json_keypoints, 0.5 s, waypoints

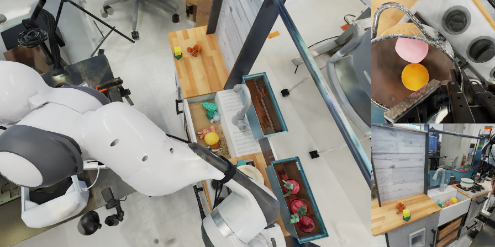R 595 -493 111, 22 11 -97, -60 80 -4, 7. Camera 450 -341 883, 11 30 -95, 93 -35 0
{"arm": {"points": [568.0, -507.0, 226.6, 603.0, -503.9, 111.1, 586.9, -482.6, 109.9]}}

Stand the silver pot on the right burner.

{"arm": {"points": [584.5, -504.2, 201.8, 620.7, -499.3, 87.0, 608.6, -483.3, 85.7]}}
